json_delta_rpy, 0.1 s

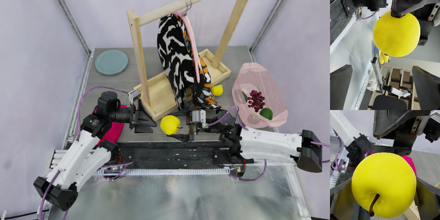R 72 16 258, 1 99 15, 97 -4 22, 76. L 72 91 252, 2 -97 -23, -9 -23 97, 85. Camera -193 33 902, 46 1 -89, 0 -100 -1

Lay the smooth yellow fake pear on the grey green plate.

{"right": {"position": {"x": 0.0, "y": -0.2, "z": 0.7}, "rotation": {"roll": 0.3, "pitch": -0.1, "yaw": -0.1}, "grip": 0.42}, "left": {"grip": 1.00}}
